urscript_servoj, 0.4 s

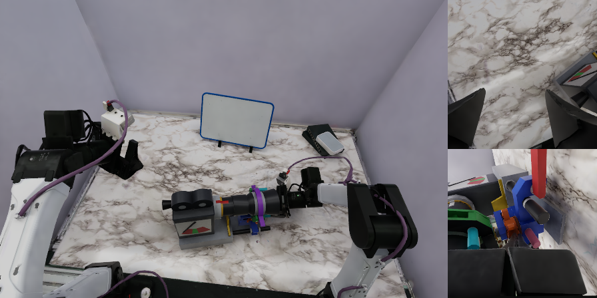R joints 5 110 52 -18 -69 15, 270 -120 69, 0 94 -35, -3 -35 -94, 0. L joints 10 63 73 -51 28 22, 288 290 286, 73 -33 -60, -42 -91 -1, 82. Camera -77 5 810, 63 4 -78, 9 -100 3
servoj([0.0812, 1.9129, 0.9004, -0.3189, -1.2082, 0.2679]) # right
rq_move(255) # right
servoj([0.1661, 1.1061, 1.2824, -0.8945, 0.4854, 0.3839]) # left
rq_move(16) # left

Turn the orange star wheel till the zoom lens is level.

servoj([0.0932, 1.8108, 0.7750, -0.2313, -1.2064, 0.3179]) # right
rq_move(17) # left
